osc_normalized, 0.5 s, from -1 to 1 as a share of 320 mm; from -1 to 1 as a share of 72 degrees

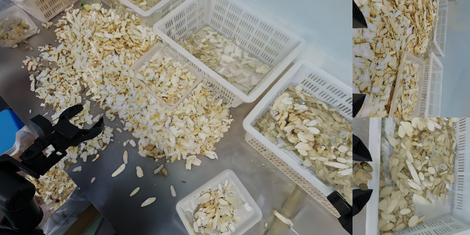R 469 -576 254, 54 -19 -82, -35 -94 0, 44. L 471 227 186, 95 -14 -29, -14 -99 2, 94. Camera 312 -155 815, 36 15 -92, 38 -93 0

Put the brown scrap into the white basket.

[0.030, -0.002, -0.003, -0.002, -0.001, 0.000, 0.14, 0.000, 0.000, 0.000, 0.000, 0.000, 0.000, -1.00]
